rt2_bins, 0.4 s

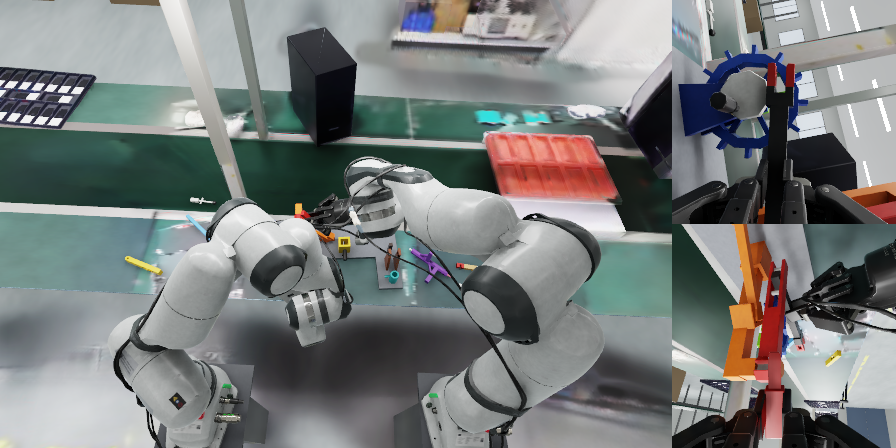R 463 85 258, 19 79 -58, -98 19 -6, 16. L 468 174 103, 94 35 5, 3 -23 97, 16. Camera -132 6 1185, 53 0 -85, 4 -100 2

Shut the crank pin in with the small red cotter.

0 128 128 128 128 128 128 255 128 125 125 134 129 128 255
